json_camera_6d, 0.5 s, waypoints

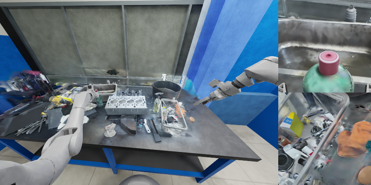R 498 96 643, -33 59 74, 91 -1 42, 119. L -489 19 889, -30 -4 95, 95 -15 29, 99. Base. Camera 665, 2 -86 -50
{"right": {"position": [0.498, 0.096, 0.643], "rotation": [-0.254, -0.809, 0.530, 0.910, -0.014, 0.415], "gripper": 0.119}, "left": {"position": [-0.489, 0.019, 0.889], "rotation": [-0.134, -0.988, -0.079, 0.946, -0.151, 0.287], "gripper": 0.099}, "base": [0.000, 0.000, 0.000]}

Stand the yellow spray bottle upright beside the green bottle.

{"right": {"position": [0.498, 0.096, 0.643], "rotation": [-0.254, -0.809, 0.530, 0.910, -0.014, 0.415], "gripper": 0.119}, "left": {"position": [-0.469, -0.016, 0.806], "rotation": [-0.057, -0.975, -0.213, 0.984, -0.091, 0.154], "gripper": 0.100}, "base": [0.000, 0.000, 0.000]}
